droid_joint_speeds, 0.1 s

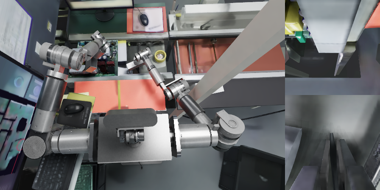R joints 154 -113 -102 -23 -2 74 4, 595 5 19, 25 8 -96, 38 -93 3, 6. L joints 164 -108 -85 -56 34 -66 -125, 523 362 220, 1 68 -74, -100 0 -1, 79. Camera -28 -38 1248, 29 0 -96, -4 -100 -1

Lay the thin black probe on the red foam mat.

[0.03, -0.01, -0.48, -0.11, 0.13, -0.15, 0.98, 1.00, 0.00, 0.00, 0.00, 0.00, 0.00, 0.00, 0.00, 0.00]
